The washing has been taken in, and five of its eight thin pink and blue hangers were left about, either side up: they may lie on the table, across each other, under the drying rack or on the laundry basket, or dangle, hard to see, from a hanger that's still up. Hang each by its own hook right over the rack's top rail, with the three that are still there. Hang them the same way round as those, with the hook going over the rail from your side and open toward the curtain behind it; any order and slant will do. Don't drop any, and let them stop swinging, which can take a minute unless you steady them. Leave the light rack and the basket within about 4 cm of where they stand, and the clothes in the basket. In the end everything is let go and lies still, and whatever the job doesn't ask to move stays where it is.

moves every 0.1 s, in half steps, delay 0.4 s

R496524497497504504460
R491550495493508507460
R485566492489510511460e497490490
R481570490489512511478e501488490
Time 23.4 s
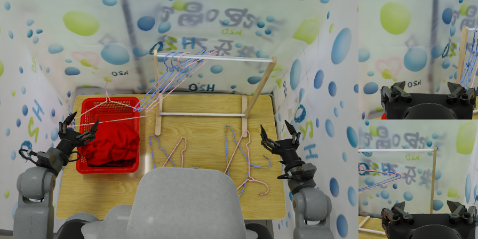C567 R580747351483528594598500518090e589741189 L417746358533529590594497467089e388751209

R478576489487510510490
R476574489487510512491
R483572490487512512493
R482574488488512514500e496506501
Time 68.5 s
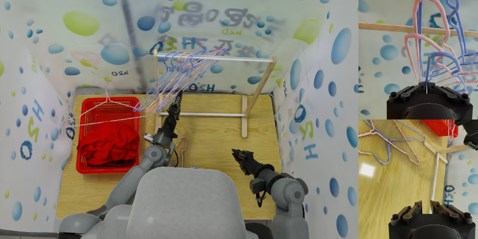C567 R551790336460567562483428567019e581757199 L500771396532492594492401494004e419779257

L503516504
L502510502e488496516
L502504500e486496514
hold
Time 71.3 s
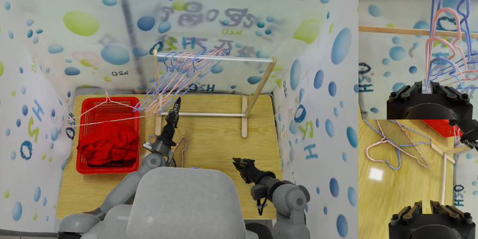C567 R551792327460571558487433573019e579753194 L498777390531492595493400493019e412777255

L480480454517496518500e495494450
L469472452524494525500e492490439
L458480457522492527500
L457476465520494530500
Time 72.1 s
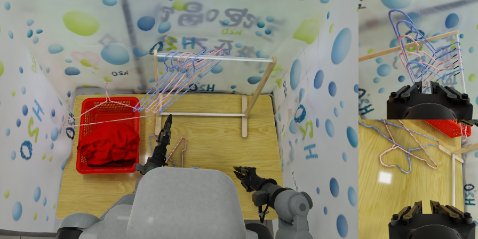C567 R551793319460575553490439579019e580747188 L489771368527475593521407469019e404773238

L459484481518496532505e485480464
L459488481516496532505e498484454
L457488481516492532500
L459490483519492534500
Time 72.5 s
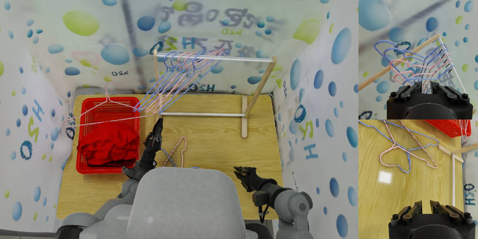C567 R552793319460575553490439579019e581746188 L479767362532468589547423456019e397768230

L462492485517492534500e499484464
L464496487515492534500e512488456
L462496487514490532500
L462496489515490534500
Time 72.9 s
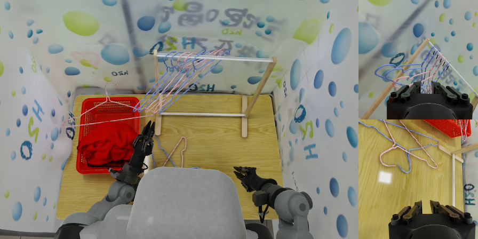C567 R552793319460575553490439579019e581746188 L471765358537466586566444449023e394764224

L466498488513490535500e513488464
L468498488513488535500e525492458
L468500490510488533500
L471500492510488533500
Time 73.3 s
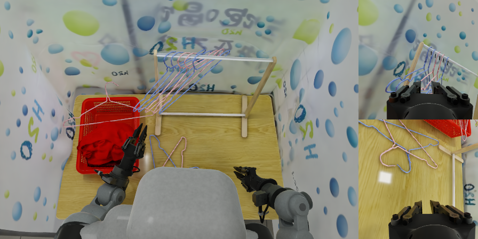C567 R551793319460575553490439579019e581746188 L464765355541467585580469449023e393760217

L475502493511488535500e522492469
L475506495509488535500e528494468
L473504497507486535500
L477504497505488536500
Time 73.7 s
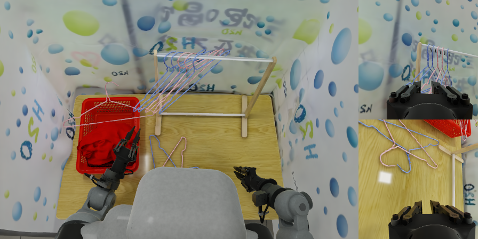C567 R551793319460575553490439579019e581746188 L458767353543471586589496454023e395757210

L481504496504488534500
L482504498504488534500
L484506498502488534500
L482506500503486536500
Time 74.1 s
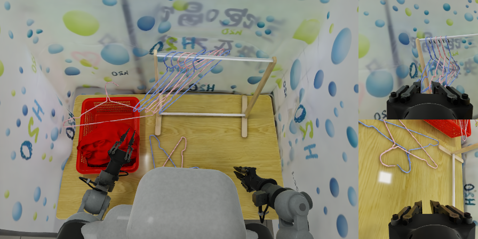C567 R551793319460575553490439579019e581746188 L453770352543479588590524462023e399756204

L482504502501486534500
L482504504499488534500
L480502505499488534500
L479502507499486534500
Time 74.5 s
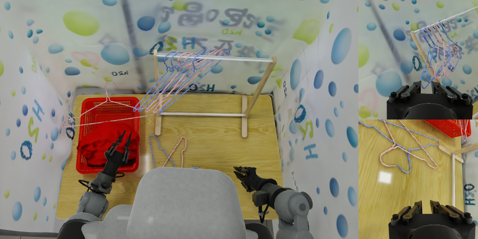C567 R551793319460575553490439579019e581746188 L449773352539489591583548471023e401754200

L475502509495486535500
L473500510492488533500
L467498510492488531500
L461500513490488534500
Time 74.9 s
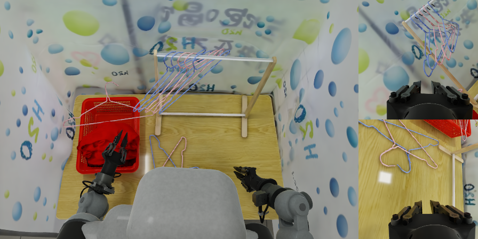C567 R551793319460575553490439579019e581746188 L444776353531500595569569477023e404752198

L456498518488488532500
L452492520488486530500
L445490523486486530500
L441490524484488528500e461512543
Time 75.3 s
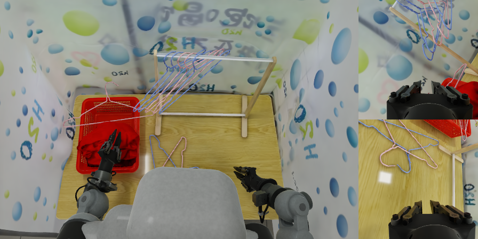C567 R551793319460575553490439579019e581746188 L436779355520515597551583477023e403752198

L464486517492494515500e478508529
L464488517491494511500
L444498518482490517500
L448486521488492516500
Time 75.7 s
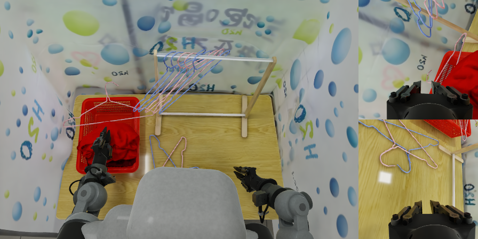C567 R551793319460575553490439579019e581746188 L424781358504531595534589470023e399754203

L450490521487494512500e501526538
L440500518480494513500e506530544
L436496521483492512500
L438504518483494510500
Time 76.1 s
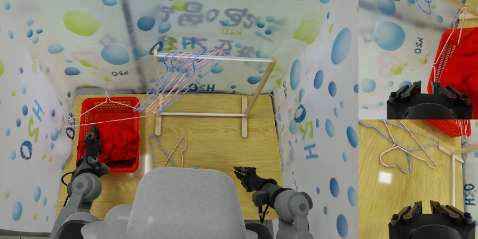C567 R551793319460575553490439579019e581746188 L414782361494541591525589462023e393756210

L435518515477498509500e484512548
L431518515477498509500e490514550
L435526513480500505500
L443538510480506503500
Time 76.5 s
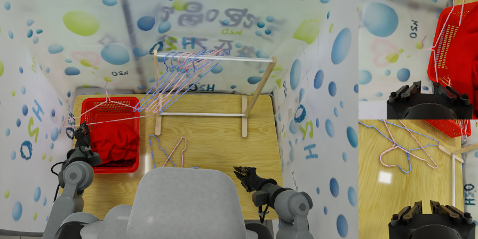C567 R551793319460575553490439579019e581746188 L402783364486553584520584450023e391760219

L446542505480508503500
L458530504486506502500
L472528502490504499500
L484530500492506497500
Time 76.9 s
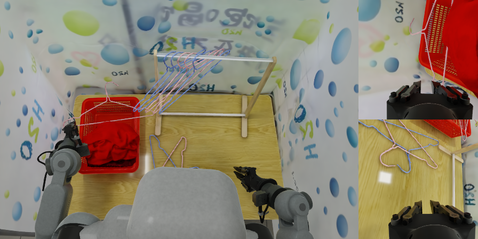C567 R551793319460575553490439579019e581746188 L390788366485566574516575436023e386760228

L486526500494506497500
L486520500496506499500
L488518500498506498500
L490516499
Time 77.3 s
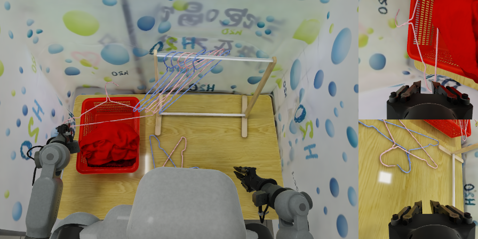C567 R551793319460575553490439579019e581746188 L383796366488573567512568428023e381757231

L492514499496502499500
L496514499
L494510503498504498500
L496510501
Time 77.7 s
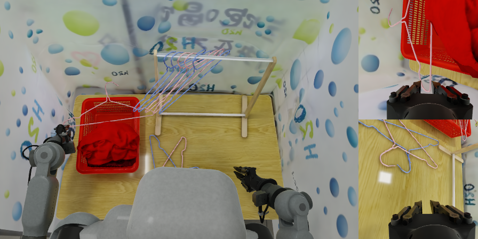C567 R551793319460575553490439579019e581746188 L380800366492575566511566426023e380756231

L494504501
hold
hold
hold
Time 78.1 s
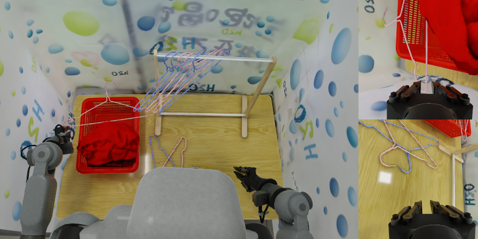C567 R551793319460575553490439579019e581746188 L379803365495577564510564424023e380756231

L500514512
L497526521
L497530521500502500500
L498524516
L500518512
L501510508
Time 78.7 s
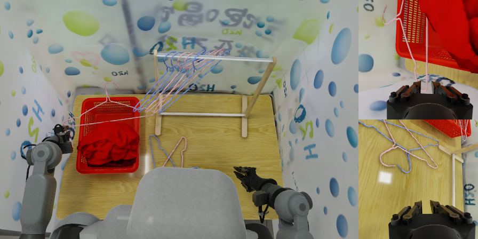C567 R551793319460575553490439579019e581746188 L378804367495577564510564424023e380756232

L501510508500502500494
L501510510500502500494
L499512510
L500510512
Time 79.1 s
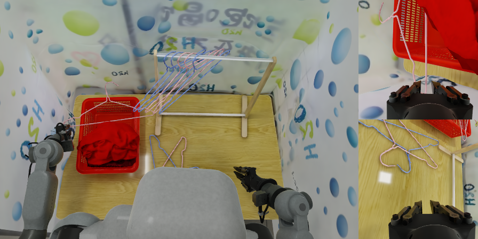C567 R551793319460575553490439579019e581746188 L378809370495577564509564424023e380758235

L501510510
L503504506500500500481
L502502502500500500481
L502500502500500500491
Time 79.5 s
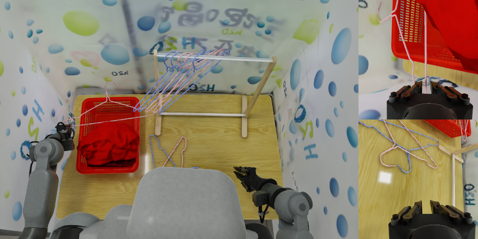C567 R551793319460575553490439579019e581746188 L377811371496577564509564424018e380758236

hold
hold
hold
hold
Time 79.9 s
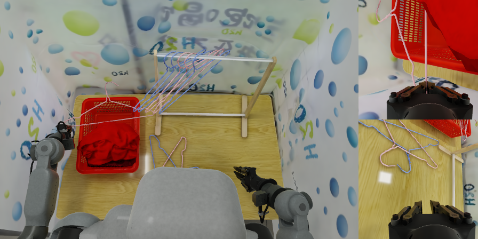C567 R551793319460575553490439579019e581746188 L377812372496577564509564424004e380758237

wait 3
L498488516
L498476531498500500496
L501458524
L505450509
L510446503
L508440503
L515446494
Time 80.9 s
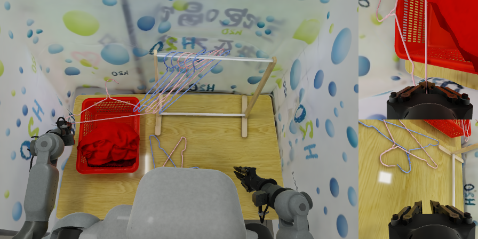C567 R551793319460575553490439579019e581746188 L378809375495578563509563423004e379758241

L522452485
L539456475504506501496
L551454471506512503496e488482469
L534470483504508501496e489484479
